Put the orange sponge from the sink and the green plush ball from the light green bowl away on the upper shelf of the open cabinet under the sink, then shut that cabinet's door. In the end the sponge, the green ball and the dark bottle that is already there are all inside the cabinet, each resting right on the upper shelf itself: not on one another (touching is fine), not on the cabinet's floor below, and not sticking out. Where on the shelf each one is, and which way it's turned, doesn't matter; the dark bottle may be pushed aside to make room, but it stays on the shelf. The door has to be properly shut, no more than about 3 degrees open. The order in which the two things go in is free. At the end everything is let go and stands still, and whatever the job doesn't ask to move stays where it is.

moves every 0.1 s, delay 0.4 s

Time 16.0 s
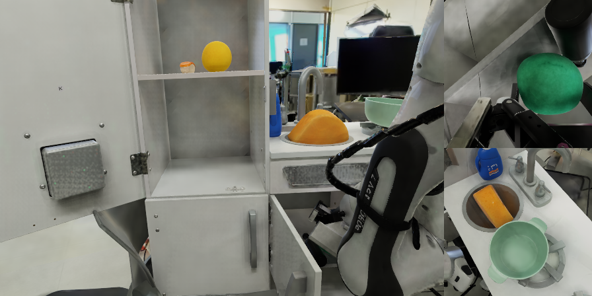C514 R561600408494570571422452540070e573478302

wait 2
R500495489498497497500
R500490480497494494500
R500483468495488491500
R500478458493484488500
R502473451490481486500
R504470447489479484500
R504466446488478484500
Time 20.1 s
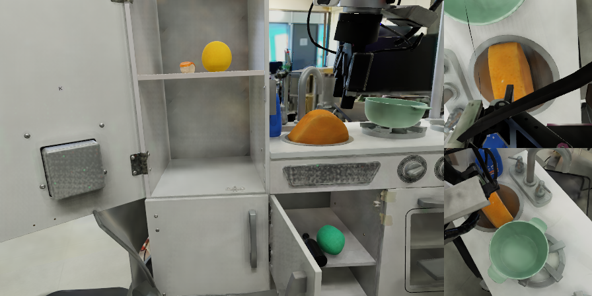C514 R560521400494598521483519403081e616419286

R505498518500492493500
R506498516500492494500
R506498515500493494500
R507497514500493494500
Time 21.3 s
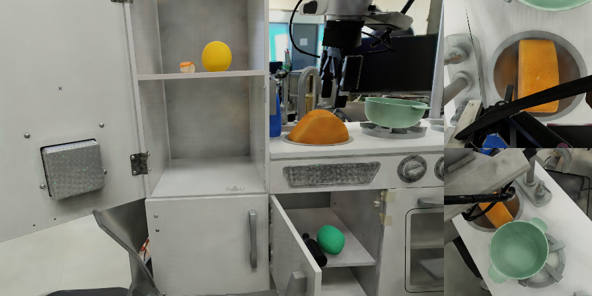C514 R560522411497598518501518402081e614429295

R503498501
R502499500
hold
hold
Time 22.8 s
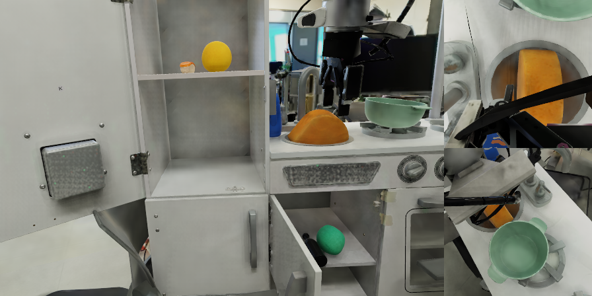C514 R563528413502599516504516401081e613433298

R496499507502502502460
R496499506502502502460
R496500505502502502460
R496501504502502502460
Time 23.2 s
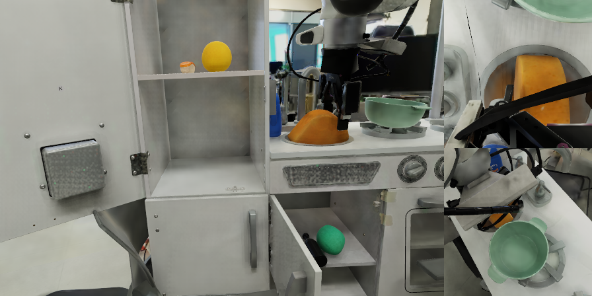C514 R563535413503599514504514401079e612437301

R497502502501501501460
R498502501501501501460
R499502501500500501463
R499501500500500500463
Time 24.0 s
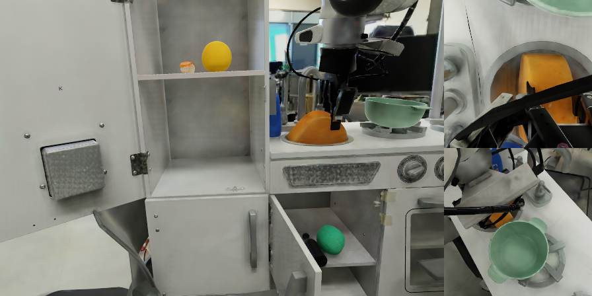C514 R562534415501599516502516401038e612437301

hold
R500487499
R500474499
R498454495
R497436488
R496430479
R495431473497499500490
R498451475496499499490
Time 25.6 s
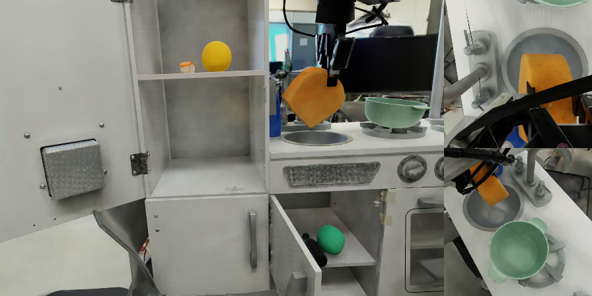C514 R559510414502598519501519402038e610428295

R500496495
R500498498
hold
R499502502
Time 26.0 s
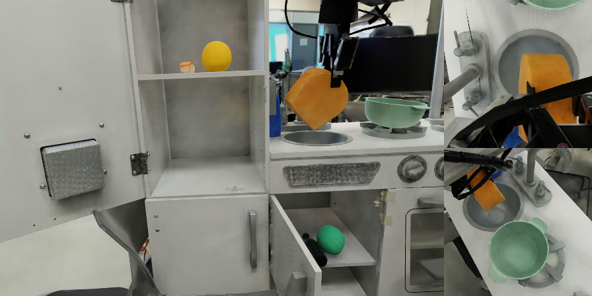C514 R560511411501599516502516401038e611427294

R500502502
R499501503
R499501503
R499501503
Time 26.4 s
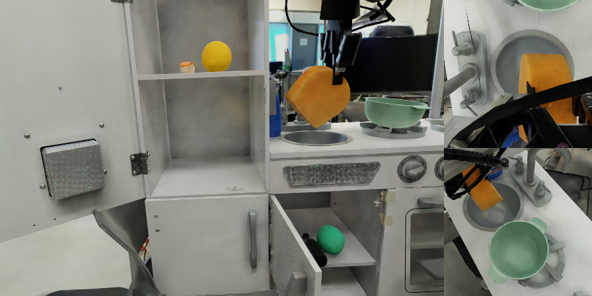C514 R560510410502599516503516401038e611426293

R499501503
R499501503
R499501503
R499501503
R499501503
R499501503
R499501503
R499500503
R499500503
R499499503
R499499502
R499500501
R499500501
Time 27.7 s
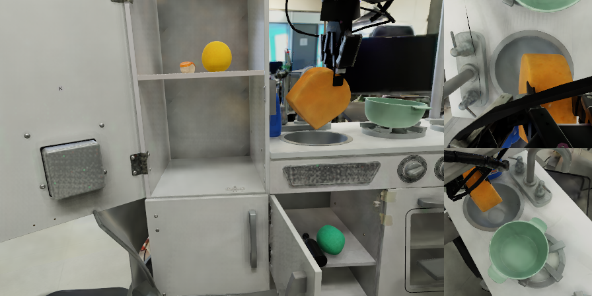C514 R560510410502599516503516401038e611426293

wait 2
R498500487500504502490
R498500474500508503490
R498501458500512504490
R502499445500514504490
R506497436500516504490
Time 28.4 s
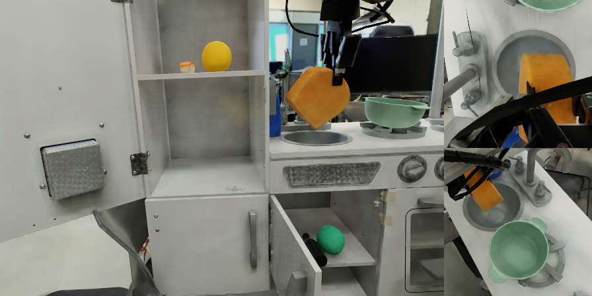C514 R560510410501599516502516401038e611426293

R511496447500512502490
R513498444500512501490
R512499442501513502490
R510501437501515503490
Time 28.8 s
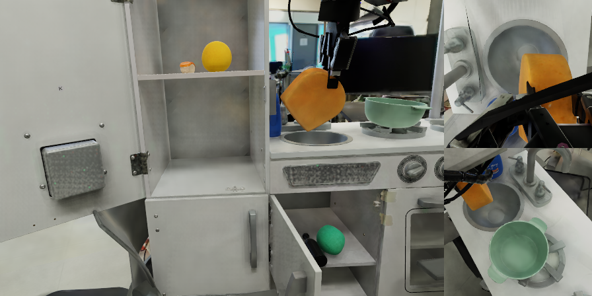C514 R556511404496599517491516402038e612422289

R511501447500512501490
R513503445500513501490
R512504444501515502490
R512507441501517503490
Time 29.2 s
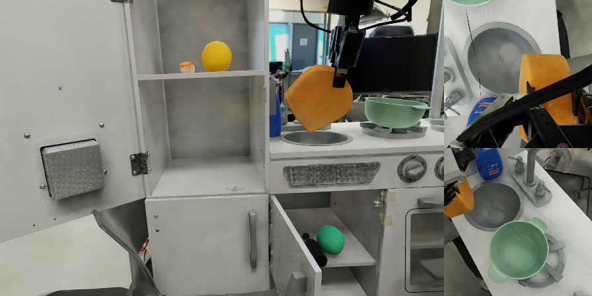C514 R555510393493598517479516403038e613414279

R512515440501519503490
R513521441501521503490
R514522449501519503490
R514530457502519503490
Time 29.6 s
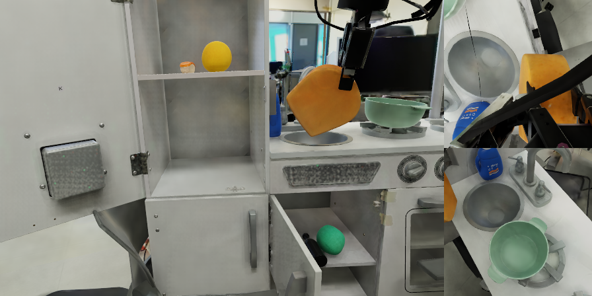C514 R554511381490598518467514407038e612407269

R514536465502519503490
R512539470501518503490
R510544475501517503490
R509547482501516503490
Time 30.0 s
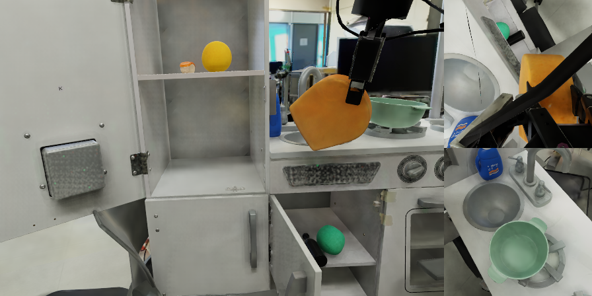C514 R553516368487597520451512414038e609403260

R506551486501516504490
R505541489500512503490
R503542490500512504490
R503543492500512504490
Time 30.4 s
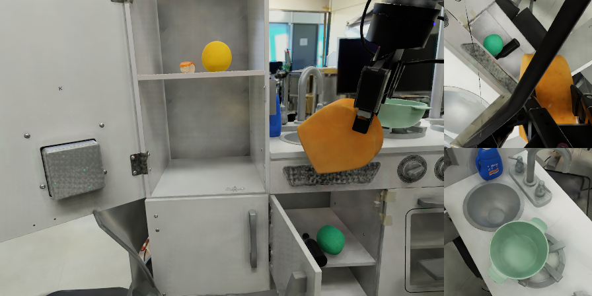C514 R555527362486596524436510424038e609403260

R502547491500514504490
R502538490500510503490
R502539490500511503490
R502541492500512503490
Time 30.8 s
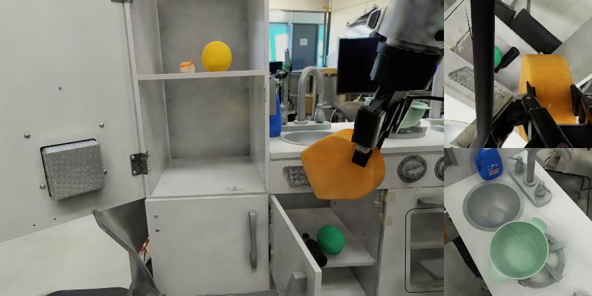C514 R555539360485595527426507434038e609406267

R502545493500513504490
R502549494500513504490
R502552496500513503490
R502549498500512502490
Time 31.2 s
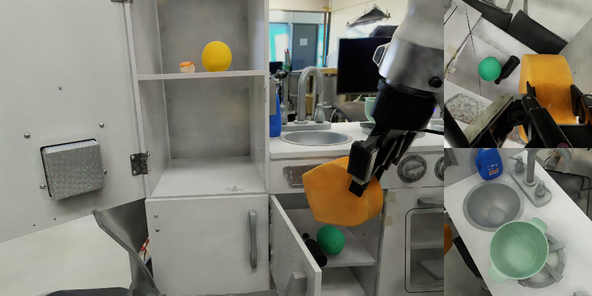C514 R555551359484594529418504443038e604411275

R502550502501512502490
R503550505501512501490
R504546505501511501490
R503544513502511501490
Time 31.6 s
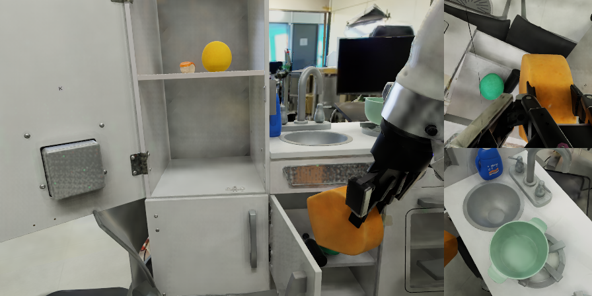C514 R555564358484594532411501454038e594418281

R501542521503511501490
R501531520502508501490
R498523527503506501490
R497515534504505502490
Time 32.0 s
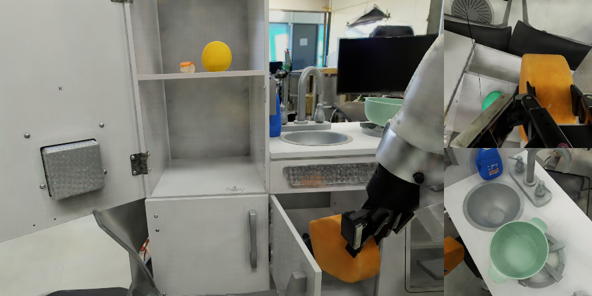C514 R555578359487593534407500463038e582428286

R496510540506504502490
R494509543506504502490
R494510544507504503490
R494511544509504503490
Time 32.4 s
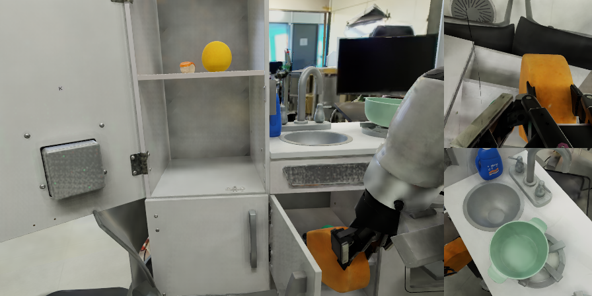C514 R554587365488592538405500470038e575438291

R494513543511504504490
R495514542513503504490
R494516540514503504490
R494516536513503504490
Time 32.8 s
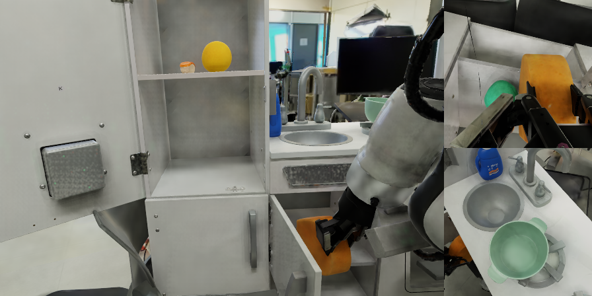C514 R551587378487589545404500472038e573445293

R496514528510502503490e490538505
R497512525508502503490
R499508523507502502490
R501506521507501501490
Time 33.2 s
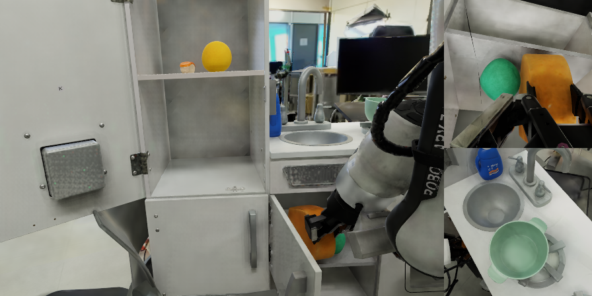C514 R549589390485581556403500474038e569455295

R502505518506501501490
R503505515506501500490
R504505512504501500490
R505505508503501499490
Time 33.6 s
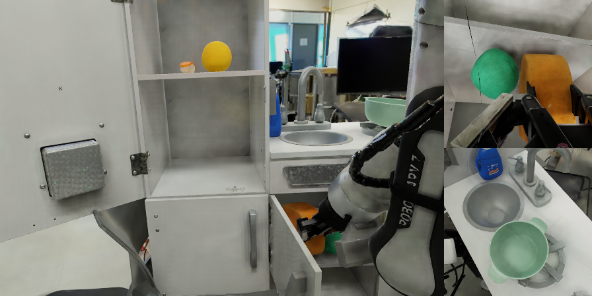C514 R546592397483576563403499476038e566465296

R505504505
R507503500
R508503496
R509503493
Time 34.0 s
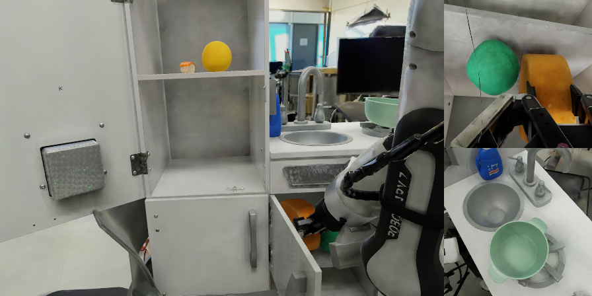C514 R545593400483572567403499476038e565469296

R509503494500501499524
R510503494500501499524
R511502495500501499524
R511502496499501499517
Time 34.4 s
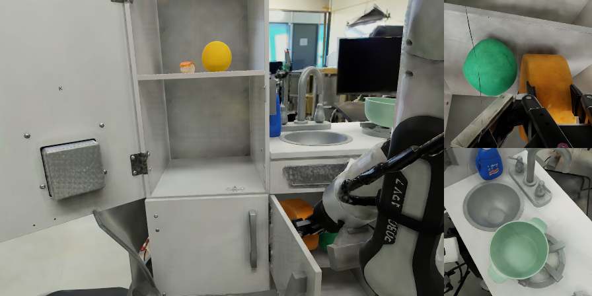C514 R545593401482571568403499476038e564471296

R512502496499501499508
R511502496
R510501496
R507500497
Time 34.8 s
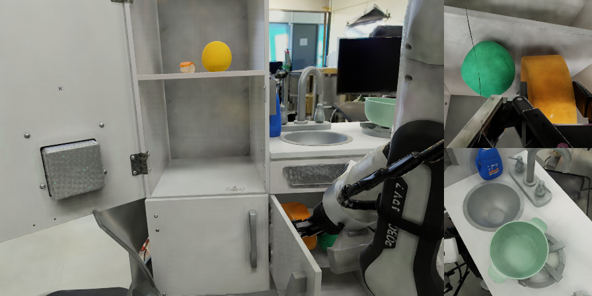C514 R544594400482571568403499475057e564472296

R504499498
R502498499
R500497500
R499497500
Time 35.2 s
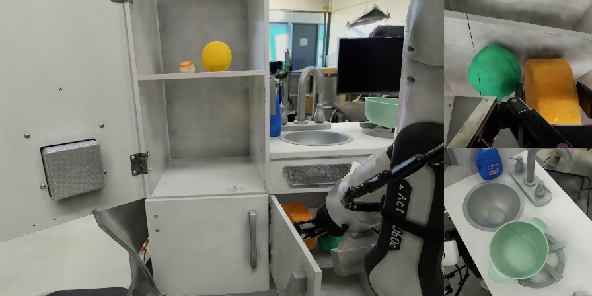C514 R546594400483571568403500476062e564472296

R499497500
hold
hold
R499501498
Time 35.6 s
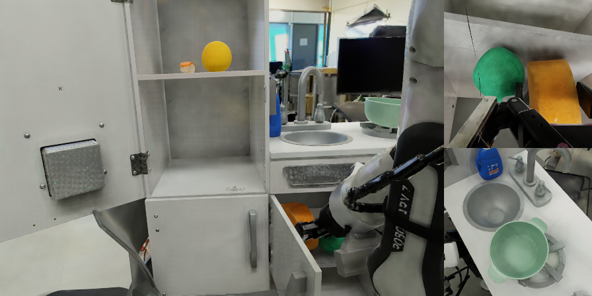C514 R547595399483571568403500476062e564471296

R499502498
R499502499
hold
hold
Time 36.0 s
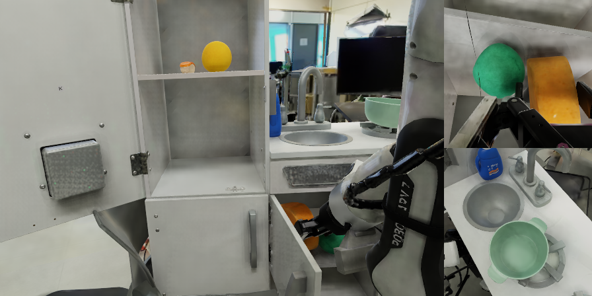C514 R547594400483571568403500476062e565471296

hold
R502493491498499499500
R503485481495498498500
R503474468491497497500
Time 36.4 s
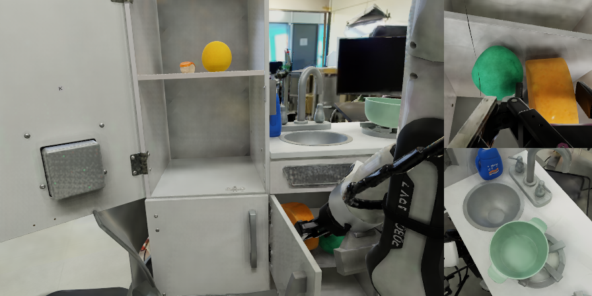C514 R547594399483571568403500476062e565470296

R502464458487496496500
R501453450482496495484
R500445444479496494484
R494440441478497494472
R490439440479497493482
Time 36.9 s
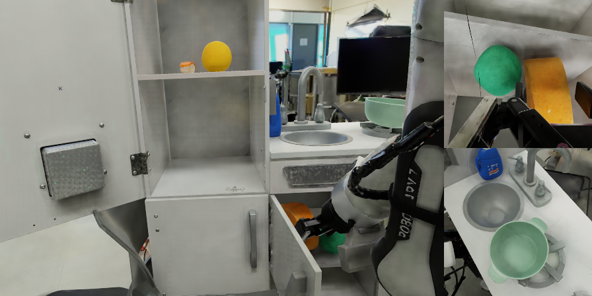C514 R547591395483574565403500474062e566464295

R482442440481498493469
R477447441483499494475
R477455447485500494471
R479461453487500495480
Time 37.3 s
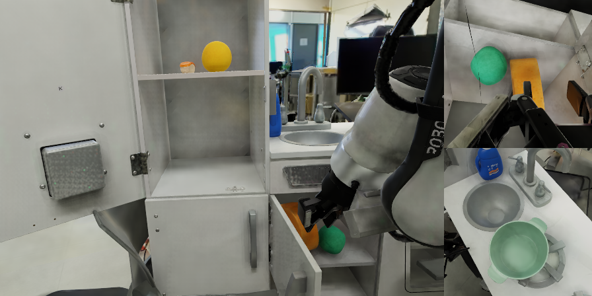C514 R544577383484585550404499471042e572441290

R491476470491502496489
R501489485495503497500
R509500496497504498500
R510506500498504499500
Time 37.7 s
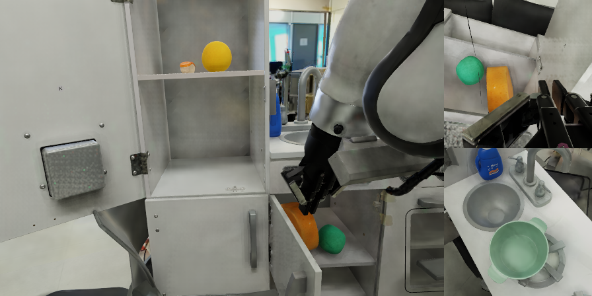C514 R534561366487593534405499468008e580422279

R508507502499504499500
R506505502499504499500
R504504503499503500500
R502503503
